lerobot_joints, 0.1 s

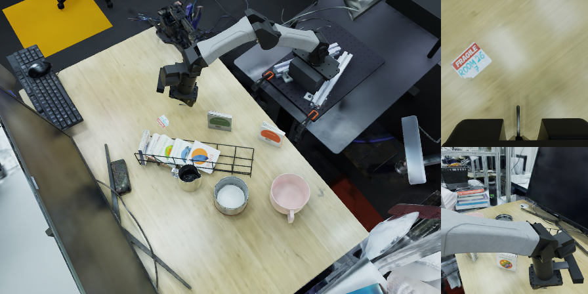R joints -22 150 130 -55 6 23, 485 -195 29, 20 -18 -96, -71 -70 -1, 7. Camera 942 470 1245, -30 -33 -89, -74 67 0
{"j1.pos": -21.9, "j2.pos": 150.0, "j3.pos": 129.8, "j4.pos": -54.9, "j5.pos": 5.5, "j6.pos": 22.6, "grip.pos": 10}

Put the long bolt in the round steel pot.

{"j1.pos": -21.5, "j2.pos": 147.6, "j3.pos": 129.6, "j4.pos": -55.5, "j5.pos": 5.5, "j6.pos": 21.4, "grip.pos": 0}
